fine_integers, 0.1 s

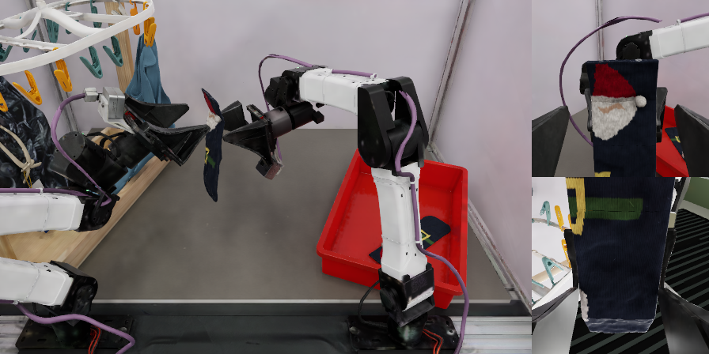R 246 37 302, -48 86 -18, -87 -48 1, 68. L 220 88 347, 44 -73 52, -86 -51 0, 90. Camera -462 -50 712, 81 0 -59, 0 -100 0
24588,3677,30190,-17327,10310,14537,6831,22010,8838,34738,10583,-6003,18902,8985

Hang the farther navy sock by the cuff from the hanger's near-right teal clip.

24617,3980,30609,-17051,10090,14877,5748,22017,8717,34741,10607,-6023,18871,8984
